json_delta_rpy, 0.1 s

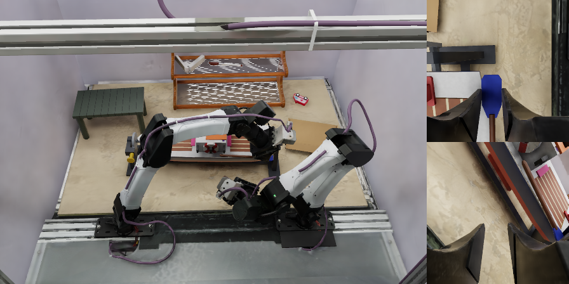R 82 -72 127, 82 50 -26, 53 -54 66, 32. L 183 -187 152, 5 -63 -78, -99 7 -12, 25. Camera -638 29 1172, 66 -2 -75, -4 -100 0

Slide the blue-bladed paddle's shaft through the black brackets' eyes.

{"right": {"grip": 0.36}, "left": {"position": {"x": 0.0, "y": 2.7, "z": 0.0}, "rotation": {"roll": 0.1, "pitch": 0.0, "yaw": 0.2}, "grip": 0.00}}
